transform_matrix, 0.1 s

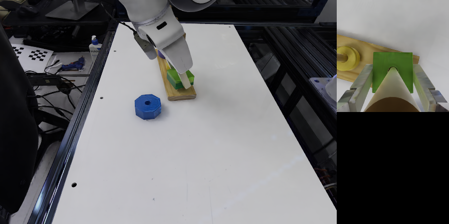R 518 -35 53, -39 -17 -91, -41 91 0, 59. Camera 575 454 410, -4 -69 -72, -100 2 3
matrix: -0.827 -0.409 -0.387 0.518 -0.372 0.913 -0.170 -0.035 0.422 0.003 -0.906 0.053; gripper: 0.059

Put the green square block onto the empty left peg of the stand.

matrix: -0.828 -0.409 -0.384 0.519 -0.371 0.913 -0.171 -0.034 0.420 0.001 -0.907 0.048; gripper: 0.018
